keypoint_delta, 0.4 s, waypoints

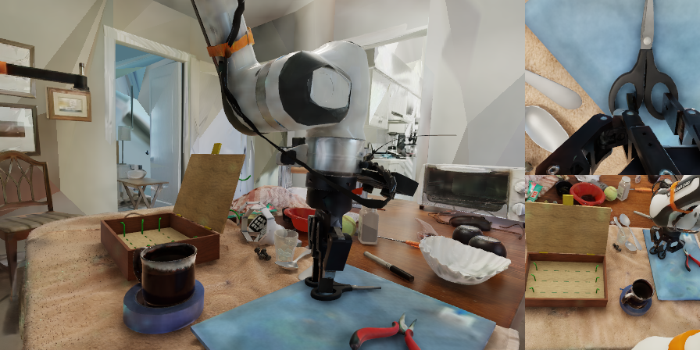R 99 197 408, -3 100 -1, 7 -1 -100, 27. Camera 233, 0 9 100, 100 -3 0

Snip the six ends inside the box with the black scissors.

R502505501501500499500501508
